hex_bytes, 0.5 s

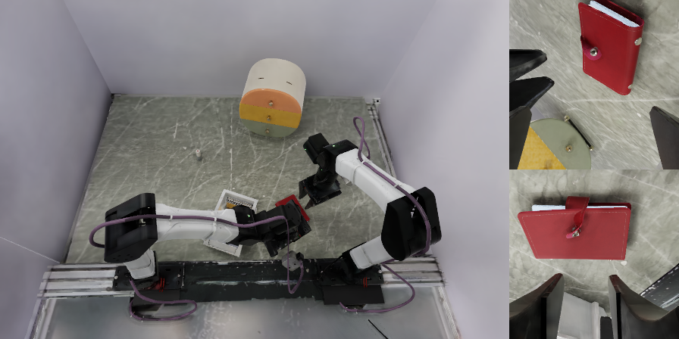R 203 843 391, 0 100 -1, 44 -1 -90, 37. L 132 827 324, 59 75 30, -67 66 -34, 91. Camera 938, 4 86 51, 100 -4 0

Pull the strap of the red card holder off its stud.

76178D9C881F7EE7DE99F8047F88078158037F600C
